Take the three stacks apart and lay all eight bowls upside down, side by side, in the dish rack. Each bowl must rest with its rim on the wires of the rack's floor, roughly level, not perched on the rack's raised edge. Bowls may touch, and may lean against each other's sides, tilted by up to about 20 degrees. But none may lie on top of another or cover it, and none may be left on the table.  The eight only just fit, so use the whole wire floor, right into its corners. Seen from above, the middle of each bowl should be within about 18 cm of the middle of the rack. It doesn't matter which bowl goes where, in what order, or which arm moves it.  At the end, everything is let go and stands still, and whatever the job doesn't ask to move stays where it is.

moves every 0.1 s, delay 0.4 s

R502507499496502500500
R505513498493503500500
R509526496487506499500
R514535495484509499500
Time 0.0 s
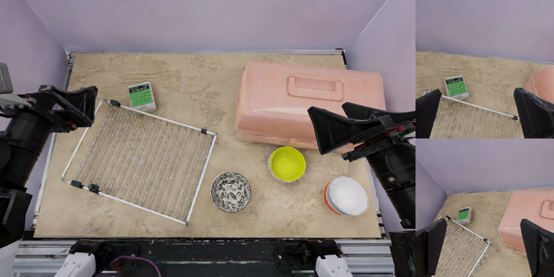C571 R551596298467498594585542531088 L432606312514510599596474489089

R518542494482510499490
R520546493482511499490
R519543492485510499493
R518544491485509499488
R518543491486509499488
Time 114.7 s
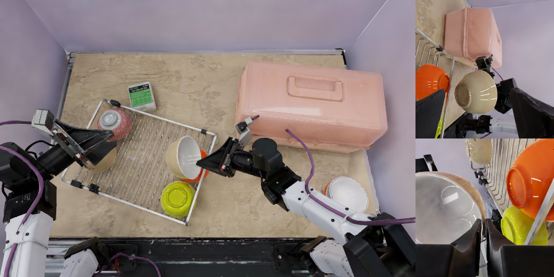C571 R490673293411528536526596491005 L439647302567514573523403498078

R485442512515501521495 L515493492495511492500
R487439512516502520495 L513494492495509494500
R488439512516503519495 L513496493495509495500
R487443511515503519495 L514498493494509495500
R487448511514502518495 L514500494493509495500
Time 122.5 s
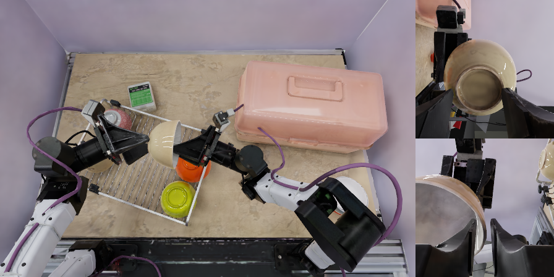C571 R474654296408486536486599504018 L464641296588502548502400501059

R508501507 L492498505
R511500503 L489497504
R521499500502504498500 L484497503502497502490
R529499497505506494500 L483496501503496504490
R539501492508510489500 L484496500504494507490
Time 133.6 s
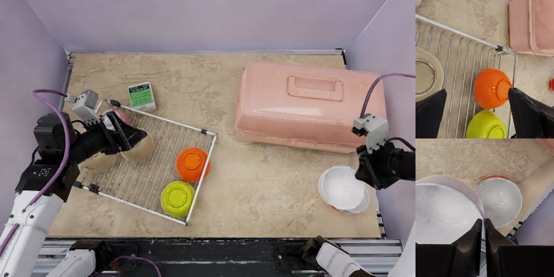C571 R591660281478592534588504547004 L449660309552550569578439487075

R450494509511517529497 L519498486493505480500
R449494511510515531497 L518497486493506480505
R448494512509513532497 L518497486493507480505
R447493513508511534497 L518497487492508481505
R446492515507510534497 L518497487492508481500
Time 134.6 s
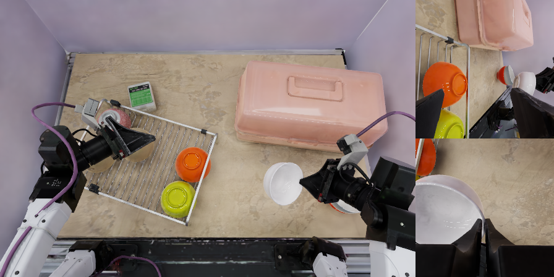C571 R557665279453565560586548515004 L459656304573527562546413484081

R465483517504503524497 L515505489490509489500
R460483514503501525497 L515506488489510489500
R460478518503503525497 L515505488489510489500
R465477518505503522497 L514507489489509491500
R461478517503502523497 L515508488488510490500
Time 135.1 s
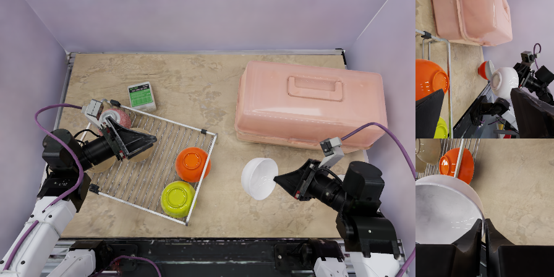C571 R542668281439551560569571510004 L462654302581517557531406483081

R462477521503503525497 L515506488488511490500
R467478522503503522497 L513507489489510491500
R462477519502501524497 L514507489488511492500
R460471521503502526497 L514506488488512492500
R463468519505501524497 L514507489488511493500
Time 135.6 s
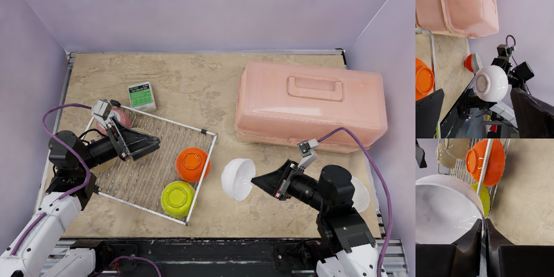C571 R528670281427539556551586507004 L466653301586510550520403485081

R464466517505501524497 L513508490488511493500
R469462518506502523497 L511507490489510494500
R470461517507501522497 L511508490489510495500
R473465514506501520497 L510509491489509496500
R480465513507502518497 L508509492489507497500
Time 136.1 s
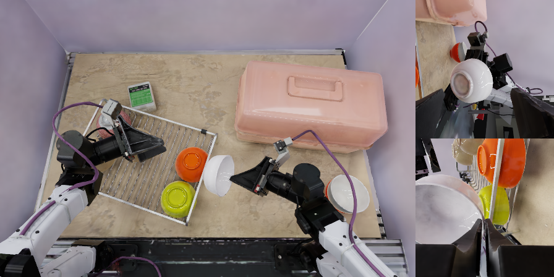C571 R514676283419532549534594496004 L470652299591504540510401488081

R483465511508502517497 L508510493489506498500
R486466510508502515497 L508509493490506498500
R487469509507501514497 L508510494490506498500
R487471509506501513497 L508511495489505499500
R487471509506501513497 L508511495489505499500
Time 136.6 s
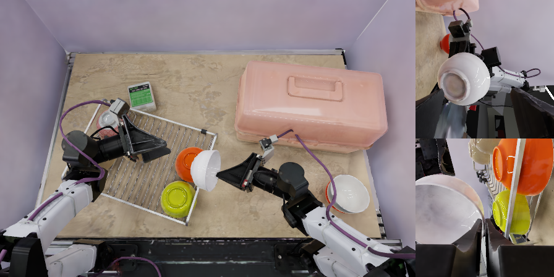C571 R504675285414522546521597492004 L473652298594500533504401490081

R486471509506501513497 L508510495489505499500
R488469509507501512497 L507510496490505499500
R491467509508502511497 L505511497490504500500
R494466509508502510497 L504510497491503500500
R494466509509503510497 L504509497491503500500
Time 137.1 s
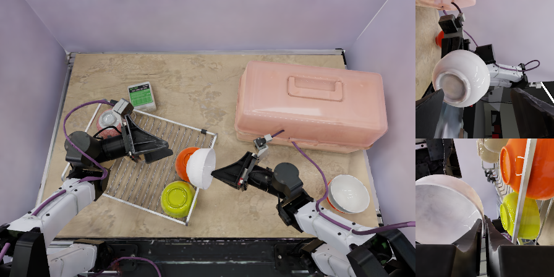C571 R501675286412517544514598490004 L474652297595499530502400492081

R494467509509503509497 L504509497491502500500
R495467509509503509497 L503509498492502500500
R495470509508502508497 L502507499494501501500
R497474509507502507497 L501506499495501501500
R498479507506501505497 L500505499497500501500
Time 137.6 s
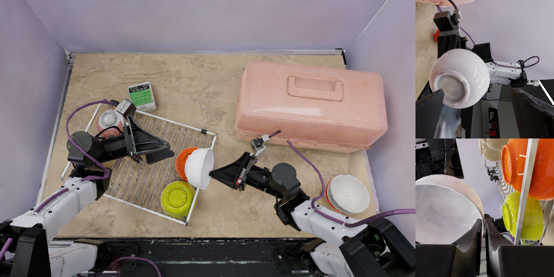C571 R500674286411515543512599489004 L475652296596499528501400494081

R499488503504501503497 L500503499
R500497500
hold
R501502499
R501503499
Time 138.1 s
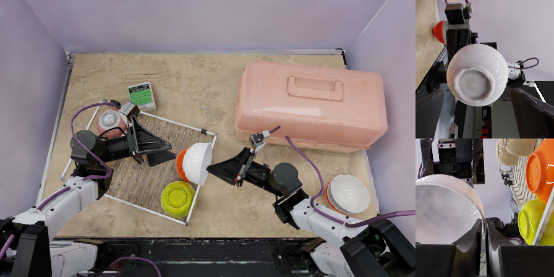C571 R498667288411506545504600495004 L476654296597501526501400500081

R501503499
R501503499
R501503499
R501503499
R501503499
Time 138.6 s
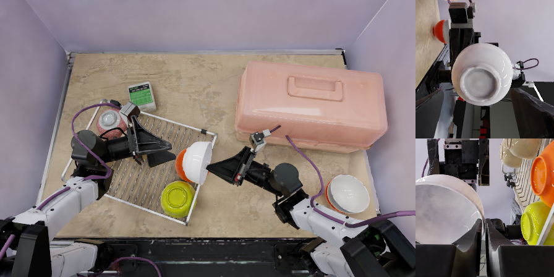C571 R498666288411505546503600497004 L476655295597501526501400501081

R501503499 L500498501
R501503499 L505497496
R501503499 L510496492501500502500
R501503499 L516496489501500503500
R501503499 L517496491501498504500
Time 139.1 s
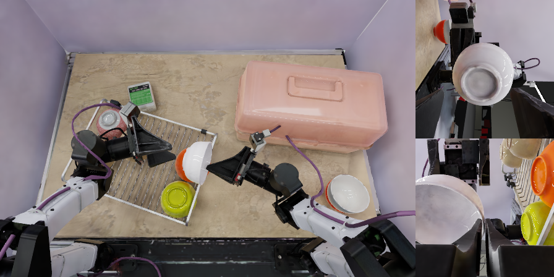C571 R498666288411505546503600497004 L476655295597501526501400501081

R500503499 L512499497500497503500
R500503499 L510503502499496502500
R500503499 L510503504498496502500
R500503499 L511502503499497501500
R500502499 L508502503
R500502499 L507500503
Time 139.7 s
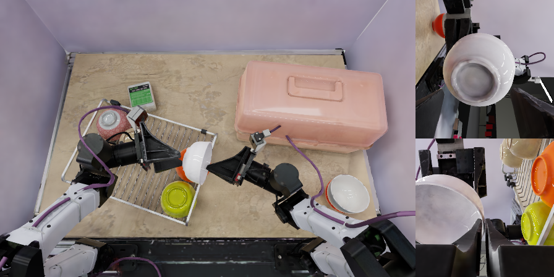C571 R498666288411505546503600497004 L482653290597503523504400498081

R500502499 L506499504
L506499504
L504499503
L503499503
L504499503500499500494
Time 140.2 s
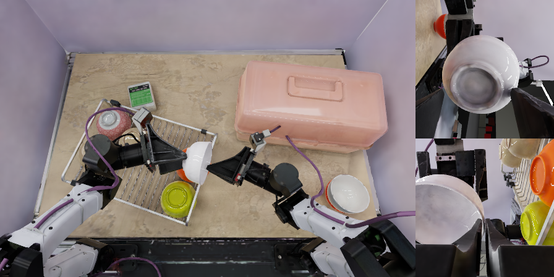C571 R498666288411505546504600496004 L485654290597505525505400499081

L506499502500499500494
L507499502500499500489
R500498500 L508499501500499500492
R499497500 L507499500500500500490
R499497499 L507499500500500500490
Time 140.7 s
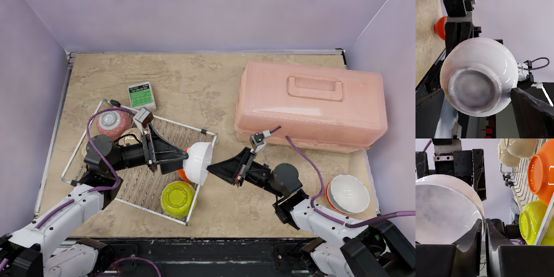C571 R498667288411506546504600495004 L486654290597505526505400499079

R498497499 L506499499
R499497499 L506499499
R499497499 L506499499
R498497499 L506499499
R498497498 L506499498
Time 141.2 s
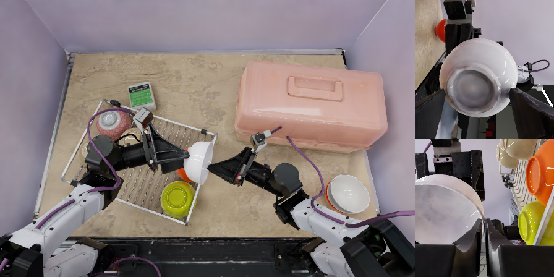C571 R499667289412506547504600495004 L486654290596505527505400499077

R498497498 L505499498
R498497498 L505499498
R498497498 L505499498
R498497498 L505499498
R498497498 L505499498
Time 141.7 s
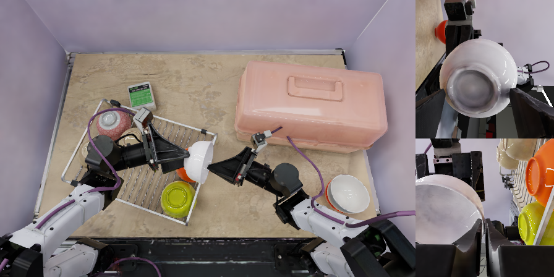C571 R499667289412506547504600495004 L486654291596505528506400499077

R498497498 L505499498
R498497498 L505499498
R498497498 L505499498
R498497498 L505499498
R498497498 L505499498
R498497498 L505499498
R498497498 L505499498
R498497498 L505499498
R498497498 L505499498
R498497498 L505499498
R498497498 L505499498
R498497498 L505499497500502500514
R498497498 L505499498500502500505
R498497498 L505499498
R499497499 L501499501
R499497499 L501499501
R499497499
R499497499 L495499503500501500507
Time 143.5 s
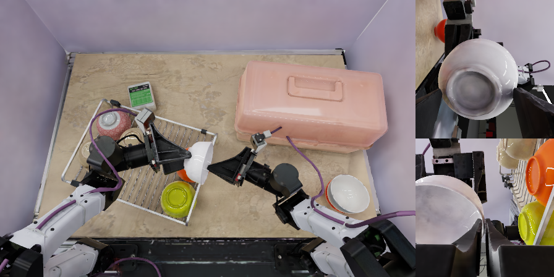C571 R499667289412506547505600495004 L487654290596505527506400499085

R499497499 L490498504
R499497499 L483498506
R499497499 L479498506
R500497501 L477498508
R502498504 L480497507501499499514
R502499505 L483496505
R502499505 L484496505501500499496
R502499505 L484496505501500499495
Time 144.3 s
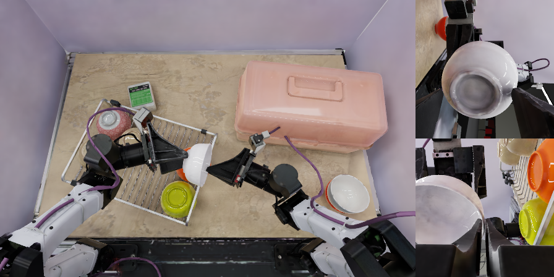C571 R498667287411506545504600495004 L485654291596506526506400500083

R501500504 L484496506
R501500503 L484495506
R501500503 L486495506
R500500503 L489494505
R500500502 L492495505
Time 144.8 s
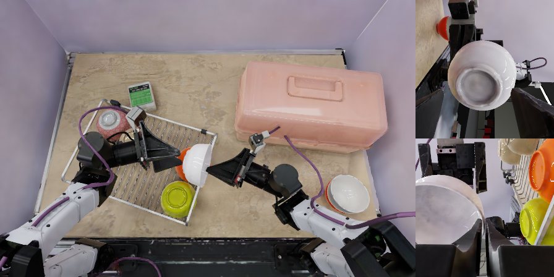C571 R498667287411506545504600496004 L480655292597505525505400501081

R500500502 L493495505
R501501502 L492495505
R501502501 L492495505
R500502501 L493495505
L496496502
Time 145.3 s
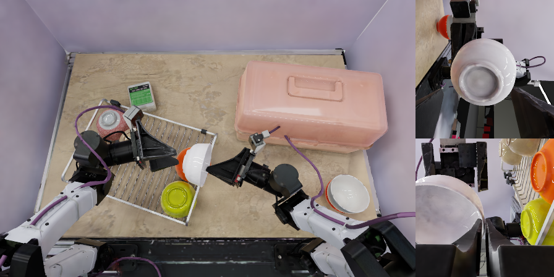C571 R498666287411505545504600496004 L478655292597505525505400501082

L499497500
L500498500
hold
hold
hold
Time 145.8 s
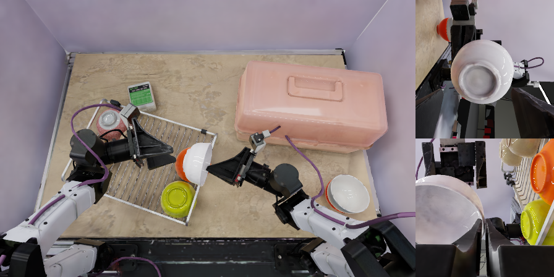C571 R498666288411505545504600496004 L476654293596505526505400500082

hold
L504502500499499498500
L508504499498499495500
L513506498498498493500
L515510496496498492500
L518509493495498494500
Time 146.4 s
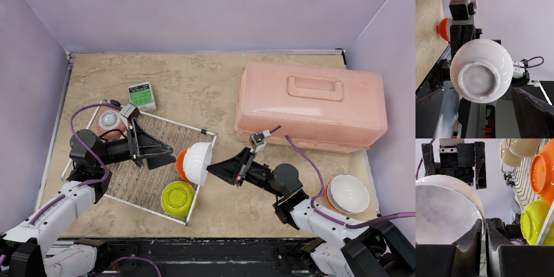C571 R498666288411505546504600496004 L476653293597504526505400499082

L516505495497497496500
L514503496498497498500
L512506497497497499500
L511508498496497500500
L509509498496497501500
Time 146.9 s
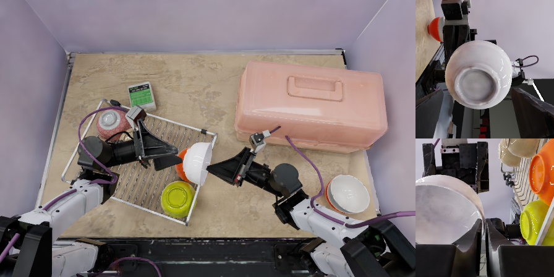C571 R498667288411505546504600496004 L481654292597498525498400500082

L507509498496497501500
L507510497496498501493
L509509496497498501493
R499501498 L509509495497499501488
R499503498 L510509494497499501493
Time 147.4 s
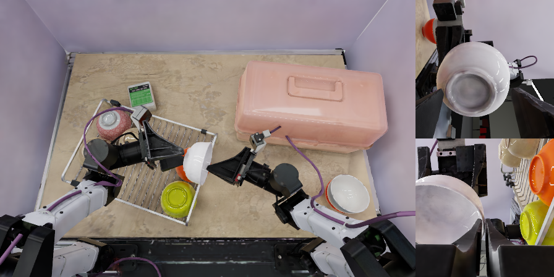C571 R498667288411505546504600496004 L484652292597496526496400499082

R499503497 L509509493497500501493
R499505497498498498497 L508509492497501501500
R498505496498498498497 L508509491498501501500
R498505496498498498497 L508508491
R498505496498498498497 L508508491
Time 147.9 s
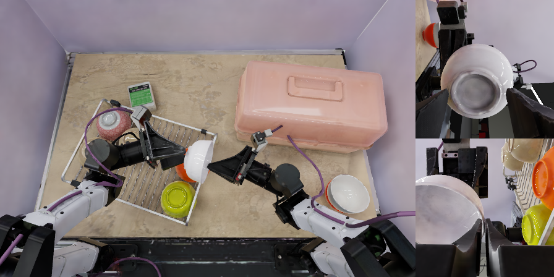C571 R499665289412503548503600498004 L485653293596496528496400500070

R498504496 L508507491
R498502496 L507505491499503501476
R498502496 L507505491499503501476
R498503496 L507503491499503500483
R498503496 L507503491499503500485
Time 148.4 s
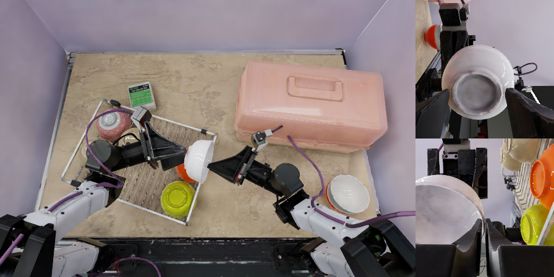C571 R499666289412504548503600497004 L485654293595497530496400501068

R498503496 L507502491499503500485
R498504496 L507503491499503500485
R498504496 L507502491499503500490
R498503496 L507502491499503500490
R498503496 L507502490499503500490
R498504496 L507503490499503500490
R498504496 L507503490499503500490
R498503496 L507503490499503500490
R498503496 L507502490499503500490
R498503496 L507502490499503500490
R498503496 L507503490499503500490
R498503496 L507502490499503500490
R498503496 L507502490499503500490
R498503496 L507503490499503500490
R498503496 L507502490499503500490
R498503496 L507503490499503500514
R498503496 L507503490499503500508
R498503496 L507502490499503500506
R498500497 L505502492
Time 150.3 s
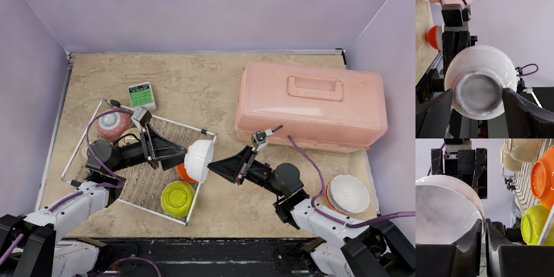C571 R499666289412504548503600497004 L485654294595497531497400501060

R499500498 L503502494
R499500498 L503502494
R499499498 L502501494
R499498498 L503500494
R499498498 L503500494
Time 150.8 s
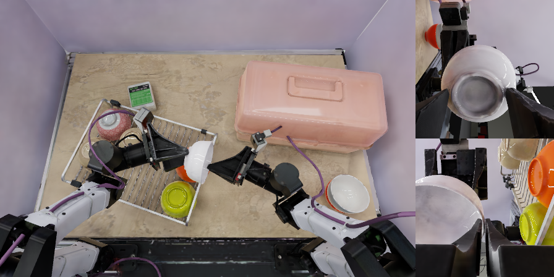C571 R499667289412506547504600495004 L486655293595498530497400501069

R499498498 L503500494
R499498498 L503500494
R499498498 L503500494
R499498498 L503500494
R499498498 L503499494
R499498498 L503500494500503500475
R499498498 L503500494500503500475
R499498498 L503499494500503500480
R499498498 L502499495500503500483
R499498498 L502499495500503500483
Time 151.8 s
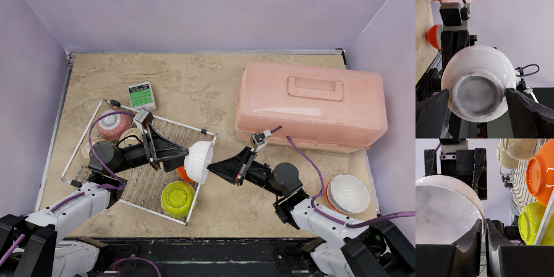C571 R499667289412507547505600495004 L486655293595498531497400502067

R499498499 L502499495500503500483
R499498499 L503499495
R499498498 L503499495
R499498498 L502499495
R499498499 L502499495
R499498498 L503499495
R499498498 L502499495
R499498498 L502499495
R499498498 L503499495
R499498498 L503499495
R499498499 L502499495
R499498499 L502499495
R499498498 L503499495
R499498498 L503499495
R499498499501499501516 L502499495
R499498498501499501516 L502499495
R499498499501500501514 L502499495
R502501502 L496499502
R504501504 L493499508500496500490
R504502504 L494499509500496500490
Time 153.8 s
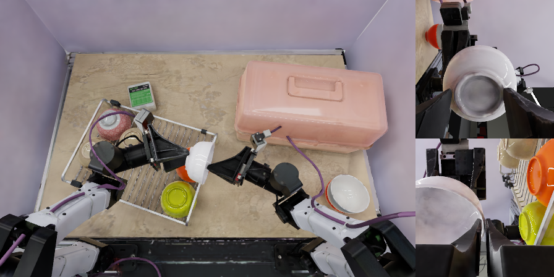C571 R498667288411506546504600495011 L487655291596498529497400502062

R504503503 L495499508500496500490
R508504501 L493499506
R513504500 L489499506
R523503496500504495500 L483499506502495502490
R531501492501506492500 L480499504504493505490
